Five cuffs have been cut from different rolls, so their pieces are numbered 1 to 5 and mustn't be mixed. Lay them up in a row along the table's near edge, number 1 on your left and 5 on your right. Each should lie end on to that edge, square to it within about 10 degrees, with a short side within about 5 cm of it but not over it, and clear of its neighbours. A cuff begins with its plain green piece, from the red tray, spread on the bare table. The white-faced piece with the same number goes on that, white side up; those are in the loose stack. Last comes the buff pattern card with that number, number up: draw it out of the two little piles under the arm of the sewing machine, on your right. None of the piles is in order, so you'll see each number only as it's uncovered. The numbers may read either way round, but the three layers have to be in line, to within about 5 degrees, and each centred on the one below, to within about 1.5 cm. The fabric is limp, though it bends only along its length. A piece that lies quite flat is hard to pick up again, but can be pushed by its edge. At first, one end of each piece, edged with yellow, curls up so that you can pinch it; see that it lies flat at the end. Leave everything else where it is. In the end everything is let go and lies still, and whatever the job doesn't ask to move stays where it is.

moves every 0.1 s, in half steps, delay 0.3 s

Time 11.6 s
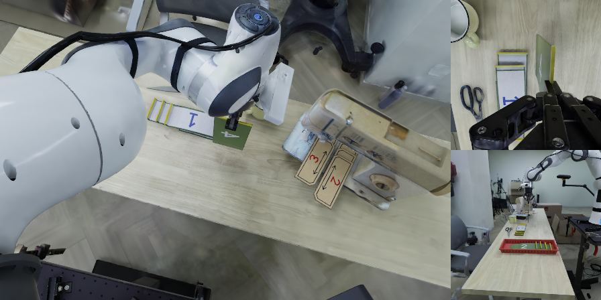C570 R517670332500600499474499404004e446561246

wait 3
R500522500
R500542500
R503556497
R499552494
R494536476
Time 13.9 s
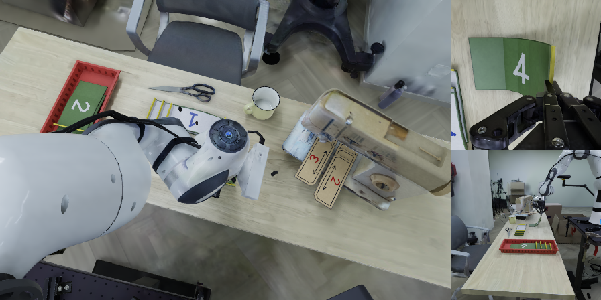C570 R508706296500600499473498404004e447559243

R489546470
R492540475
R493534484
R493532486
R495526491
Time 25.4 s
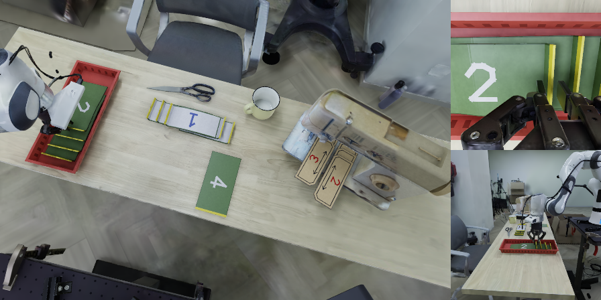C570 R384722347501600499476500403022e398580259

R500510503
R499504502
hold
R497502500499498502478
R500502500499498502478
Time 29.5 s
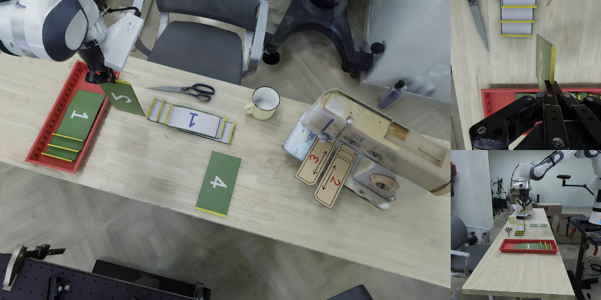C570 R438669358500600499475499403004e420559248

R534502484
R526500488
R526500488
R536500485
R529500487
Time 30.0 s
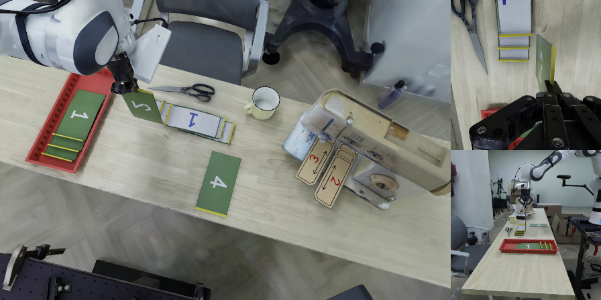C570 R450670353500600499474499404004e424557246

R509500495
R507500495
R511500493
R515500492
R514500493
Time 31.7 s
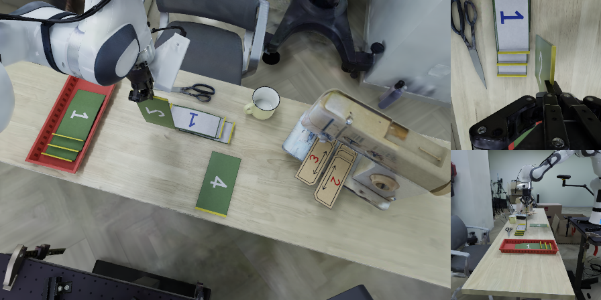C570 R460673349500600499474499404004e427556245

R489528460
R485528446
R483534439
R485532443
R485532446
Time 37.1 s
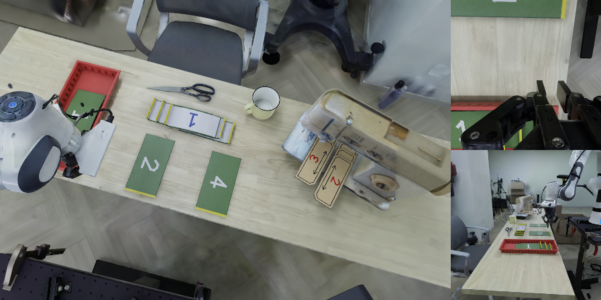C570 R413701312499600500475500403022e411550235

R449486536
R447494539
R444496539500498497500
R442498538
R449500536
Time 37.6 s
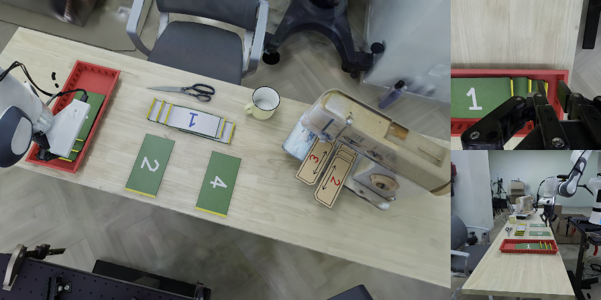C570 R399695321500600499476499403022e407551235

R470504524
R476502519
R475500518
R471500520
R477504515
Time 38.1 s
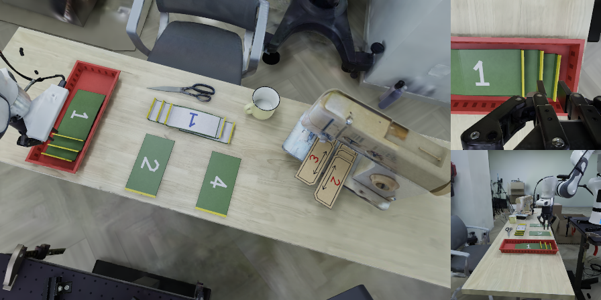C570 R388695329500600500477500403022e402555239

R491502508
R491500508500498500500
R488502508
R487502510
R488502508
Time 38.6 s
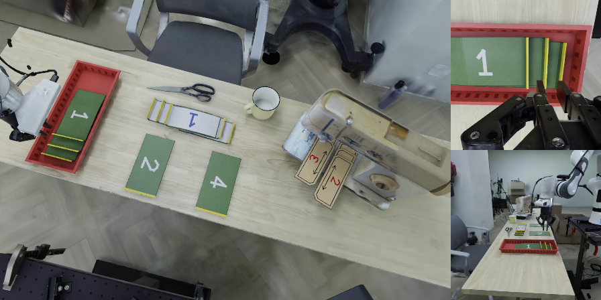C570 R383695332500600500478500403022e400557240

R488500508
R488502508
R493504505
hold
hold
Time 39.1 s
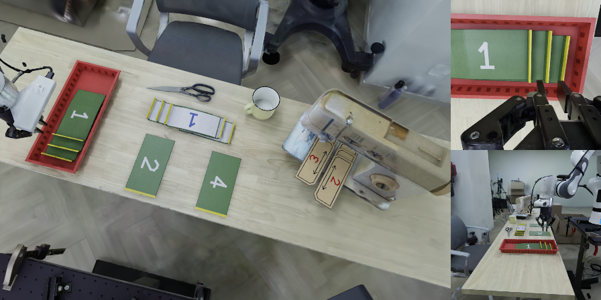C570 R380695334500600500478500402022e399558241

hold
R505524507
R510546510
R514568517
R513570519
R512564517
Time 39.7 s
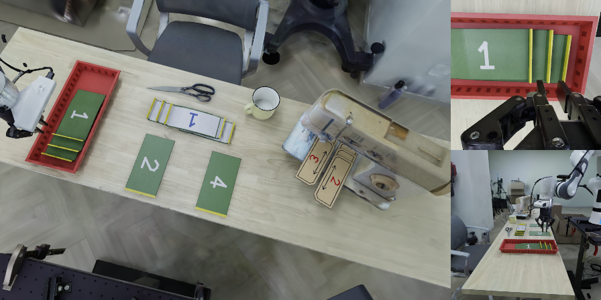C570 R381699335501600499478499402022e398561244

R505536512
R502532510
R502532507
R505538507
R502532507
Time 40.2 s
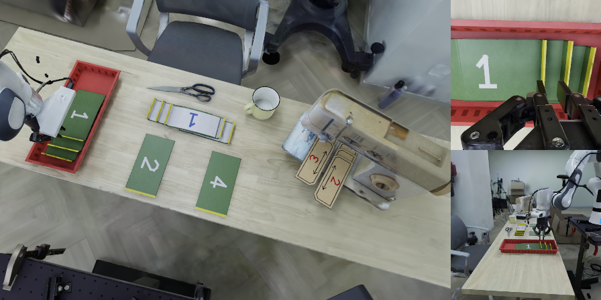C570 R383712338501600500478500402022e396570252

R496520505
R499522502
R502522504
R500518503
R497514503
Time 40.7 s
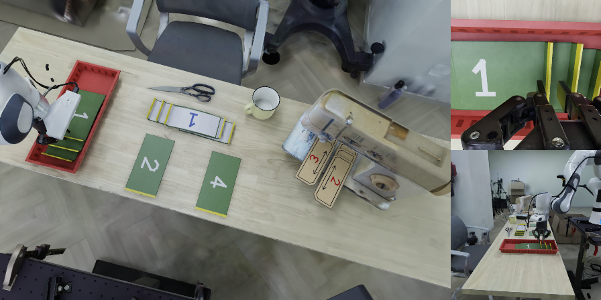C570 R384720338501600499478499402022e396575255

R499516502
R499516502
R500510503
R497504503
R497502503
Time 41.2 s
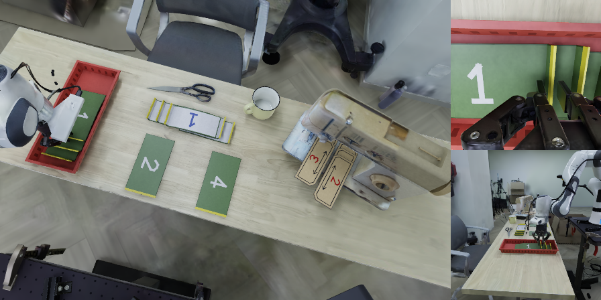C570 R384724338501600499478499402022e395577256

R499504502499500502477
R500504500499500502477
R500502500500500500481
R499500502500500500491
hold
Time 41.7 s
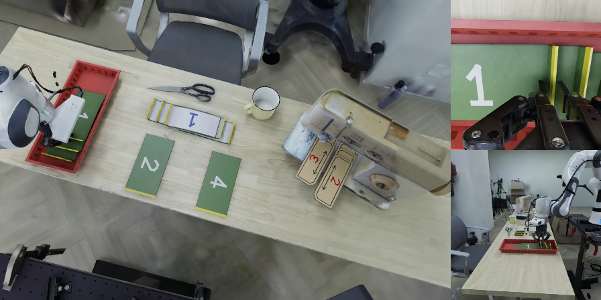C570 R385725339500600499478499402008e395578257

hold
hold
R502476504
R502450507
R504414514
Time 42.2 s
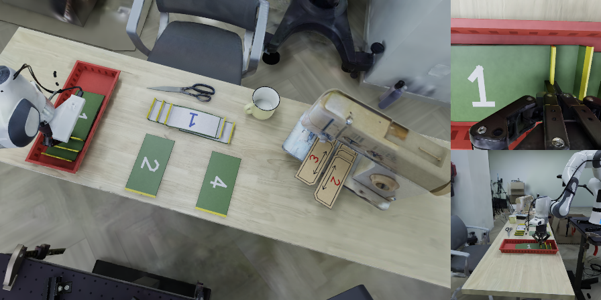C570 R384725339500600499478499402004e396577256

R506400518
R510400535
R513404550
R516412565
R517416571
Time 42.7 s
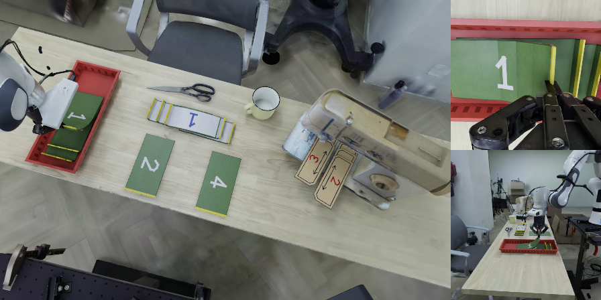C570 R385707343500600499478499403004e398570252

R518416569
R516414568
R514408548
R514404533
R537438505
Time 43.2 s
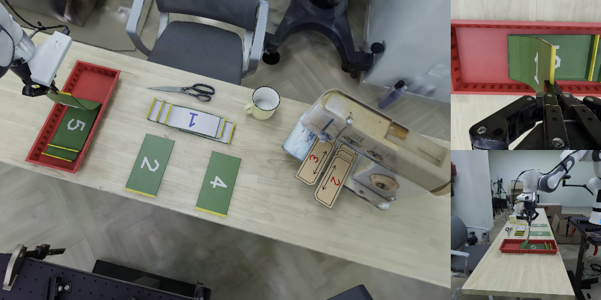C570 R389681362500600500478500403004e402567252

R562472491
R571498486500502500496
R566500487
R561500483500502500496
R567506482
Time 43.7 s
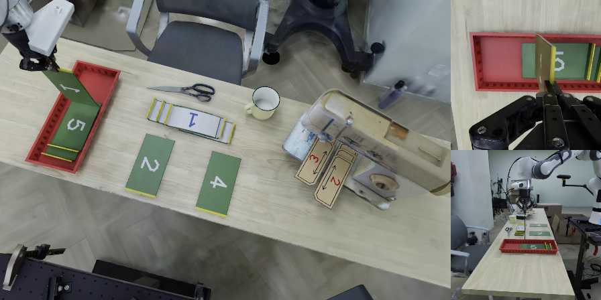C570 R399668365500600499477499403004e406565251

R567506482
R561504483502502501496
R536502488
R530504491
R530504491
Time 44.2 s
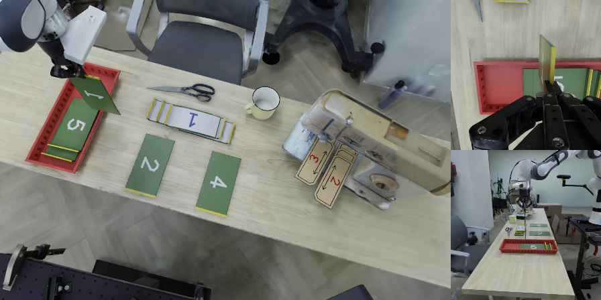C570 R418669361500600499475499403004e412562249

R540502492
R529500493
R515500494500502500496
R514502493
R518500494
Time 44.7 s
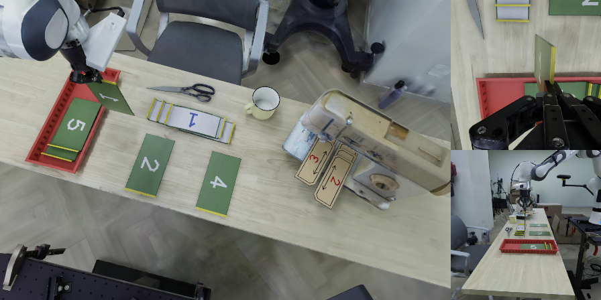C570 R426670359500600499474499403004e415560249

R517500496
R514500496
R514500496
R514500496
R508498496
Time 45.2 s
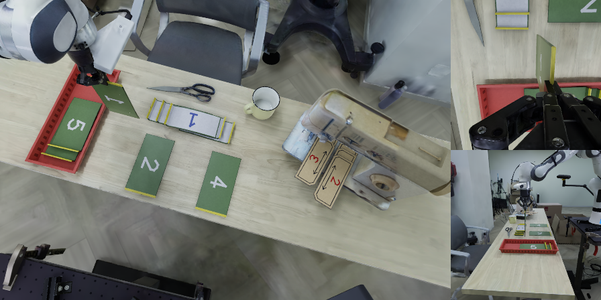C570 R430671358500600499473499404004e416560248

hold
hold
hold
hold
hold
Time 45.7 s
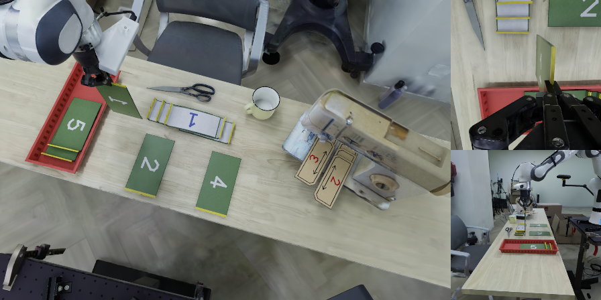C570 R432671358500600499473499404004e417559248

hold
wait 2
R501522496
R499542492
R497556487
R496550486
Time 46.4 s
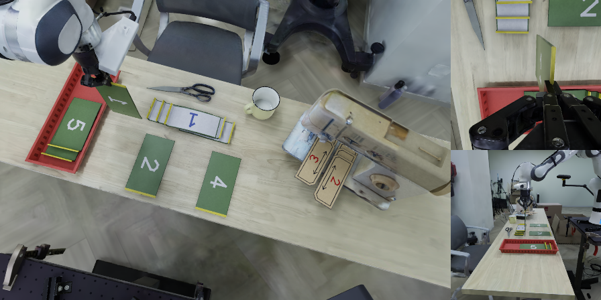C570 R432671357500600499474499404004e416560248

R493536471
R490528458
R483526445
R482532441
R485532446
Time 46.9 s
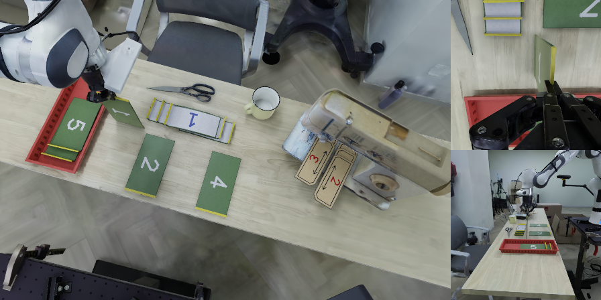C570 R431683351500600499474499404004e416560248

R487532447
R485536446
R483538445
R484540448
R485542449
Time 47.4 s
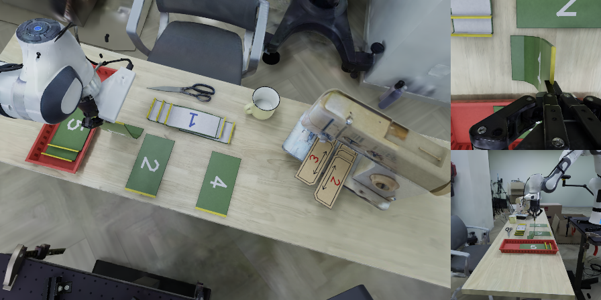C570 R427692336500600498474498404004e414556243

R485542449
R486546452
R486548454
R487550456
R488552459
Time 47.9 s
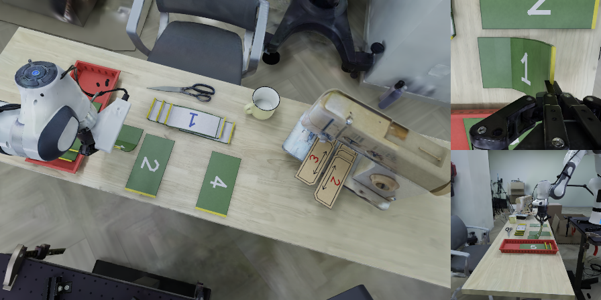C570 R423703322500600499474499404004e413555242

R488554461
R490550468
R492544475
R493534484
R495532488
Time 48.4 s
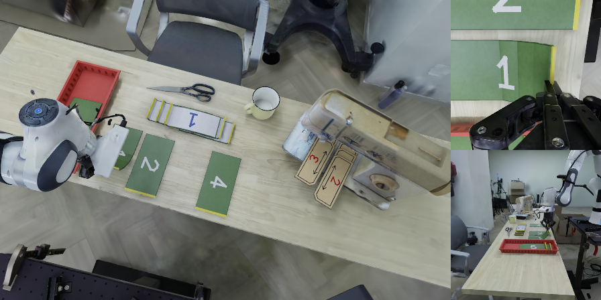C570 R420716310500600499474499404004e412558246

R495530491
R496530492
R495518496502500501518
R496506499502500501518
R493500486500500500517
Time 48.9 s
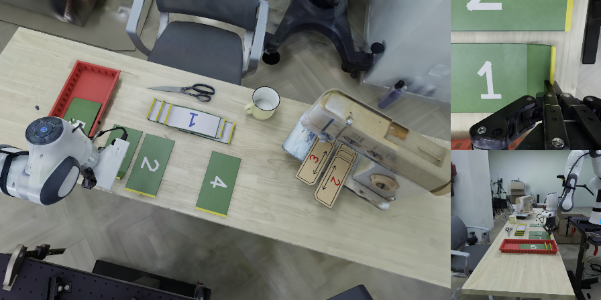C570 R419724306500600499474499404004e412562250

R490502471500500500507
R489504470
R493508481
R495510491
R496514492
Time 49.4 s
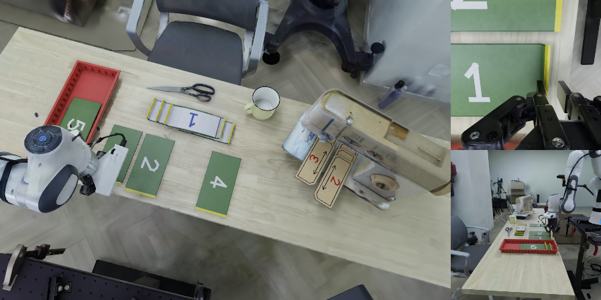C570 R418725302501600500474500404022e412563251

R495514493
R497514495
R497514497
R498514499
R497510500
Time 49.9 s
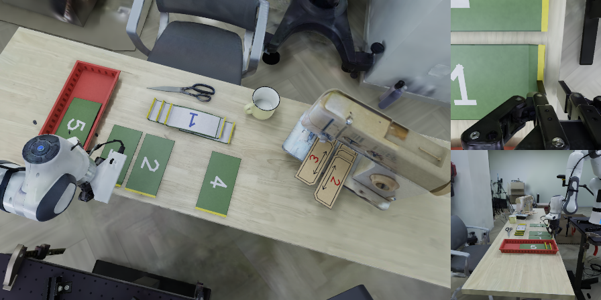C570 R417728299501600500474500404022e412564252

R497504503
R497504503
R497504503
R496504502
R497504503
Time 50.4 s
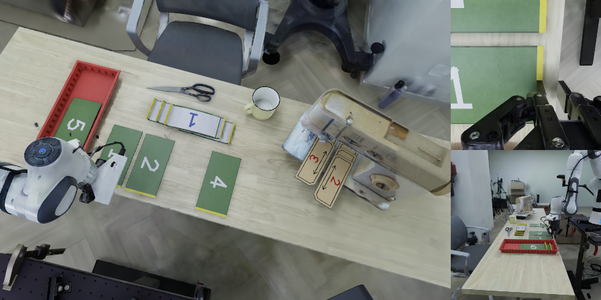C570 R417729299501600500474500404022e412565253

R497504503
R497504503
R497504500
R497504500
R486484507
R477464515
R460450524
R454454527
R453464529498498499500
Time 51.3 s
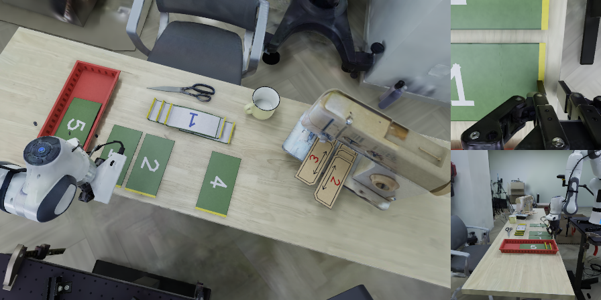C570 R415727301500600500474500404022e411564251

R454464530
R454458530
R454458530
R454462530498498499500
R456462531
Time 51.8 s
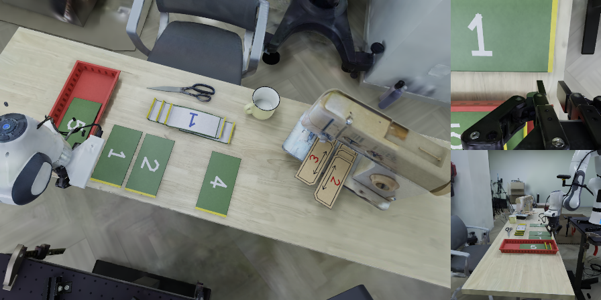C570 R402716309500600500475500403022e404559244

R455460533
R454460530
R454462530498498499500
R454462530
R461464528
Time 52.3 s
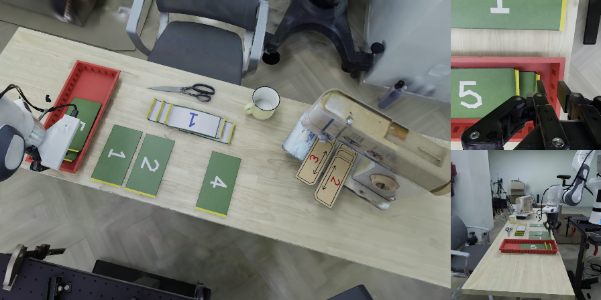C570 R389706317500600500476500403022e400556239

R467468522
R476476516498498499500
R480480515
R491488508
R499496502
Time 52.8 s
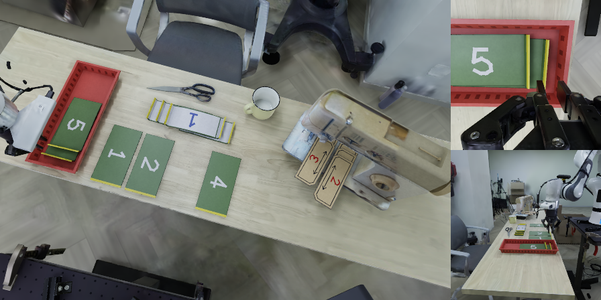C570 R378698324500600499478499403022e398556238

hold
hold
hold
hold
hold
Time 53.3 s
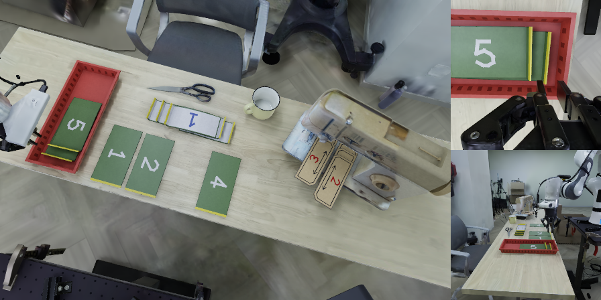C570 R377696325500600499478499402022e397556238

R506522505
R511546509
R514570517
R510572519
R510564519
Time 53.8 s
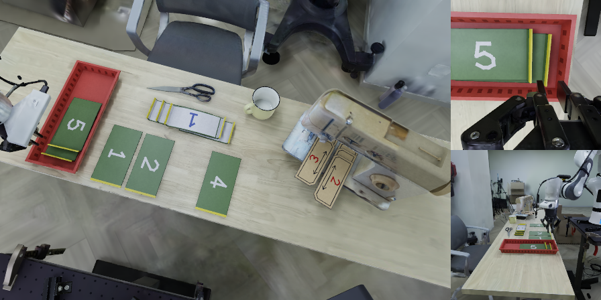C570 R379700326501600499478499403022e397558240

R504536511
R502532510
R499534507
R504538508
R502532507
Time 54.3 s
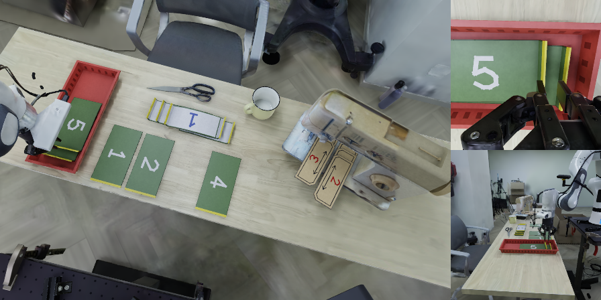C570 R382714329501600499478499403022e394567248

R496520505
R496522502
R497524503
R497518503
R497514503
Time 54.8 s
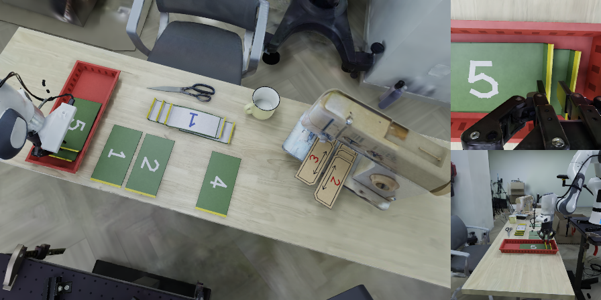C570 R382722329501600499478499403022e394572251

R497516503
R496518502
R496512502
R499506502
hold
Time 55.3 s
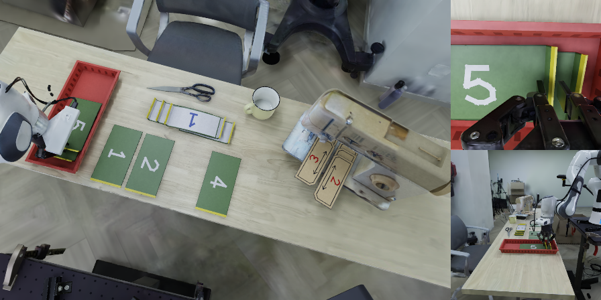C570 R382725330501600499478499403022e393574253

R499502502502500501477
R496502502502500501477
R497504500500500500481
R500502500499500502491
hold
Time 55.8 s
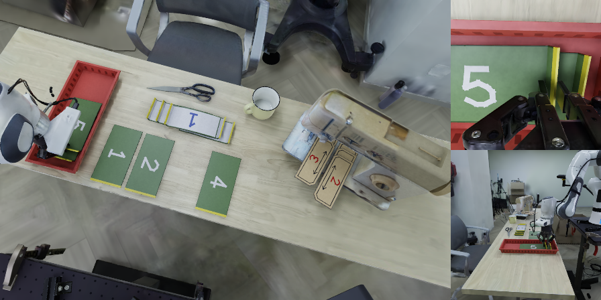C570 R382726330501600500478500403008e393575254

hold
hold
hold
hold
R499476504
